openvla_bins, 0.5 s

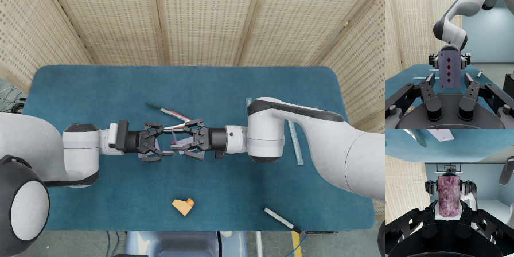R -52 33 709, -100 -1 -2, 0 93 -38, 44. L -72 45 738, 100 0 2, 0 93 -37, 63. Camera 856, 2 -37 -93

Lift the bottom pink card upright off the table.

128 128 128 128 128 128 139 129 129 128 128 128 128 146
